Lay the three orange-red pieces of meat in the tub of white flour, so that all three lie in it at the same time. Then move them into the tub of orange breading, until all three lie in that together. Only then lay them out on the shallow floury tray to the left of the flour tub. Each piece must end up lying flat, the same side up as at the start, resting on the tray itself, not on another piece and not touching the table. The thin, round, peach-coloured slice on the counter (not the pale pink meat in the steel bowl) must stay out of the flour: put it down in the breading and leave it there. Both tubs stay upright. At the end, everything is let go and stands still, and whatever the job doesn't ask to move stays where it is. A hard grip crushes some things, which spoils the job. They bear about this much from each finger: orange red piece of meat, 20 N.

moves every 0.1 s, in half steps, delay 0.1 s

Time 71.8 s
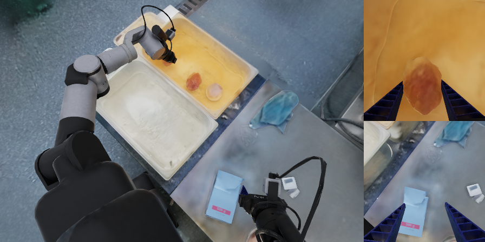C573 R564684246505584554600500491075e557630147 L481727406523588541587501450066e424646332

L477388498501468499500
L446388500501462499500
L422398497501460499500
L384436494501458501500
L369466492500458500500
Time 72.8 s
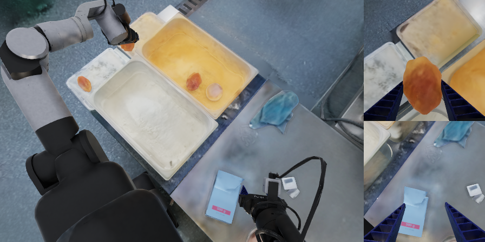C573 R564684246505584554600500491075e557630147 L433698405493588547598498519066e403610325

L367566495499454504500
L396594492499456501500
L418608496500456500500
L447606496500462497500
L462592503501466499500
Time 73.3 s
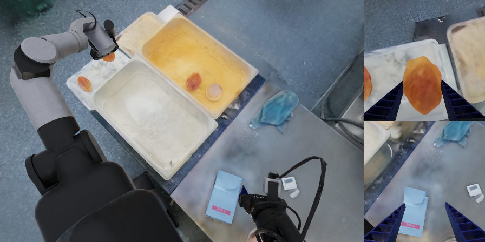C573 R564684246505584554600500491075e557630147 L401722403471588537580501560066e400623326

L476578503501478499500e508596500
L483566501500488497500e511576497
L492546503500494497500
L497534503
L504516504
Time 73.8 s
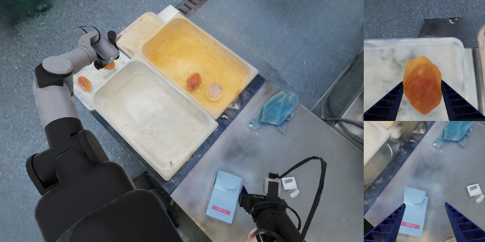C573 R564684246505584554600500491075e557630147 L395739403466588533570501571066e402643326

L501504501
L502498504
hold
hold
L504500501
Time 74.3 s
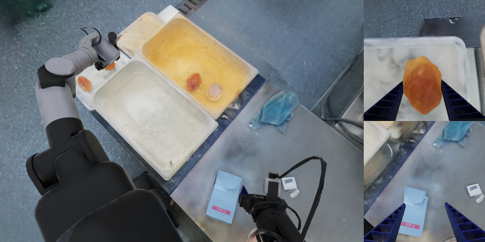C573 R564684246505584554600500491075e557630147 L395741403466588533570500571066e402644326

hold
hold
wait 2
L500496500500500500535
L500494500500500500535
L501470499500500500521
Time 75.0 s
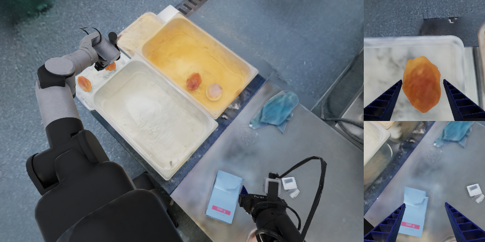C573 R564684246505584554600500491075e557630147 L396740403467588533571500571088e402643326

L504448496
L518420495500510500500
L531406487496522499500
L542392487496530499500
L547386483496532499500
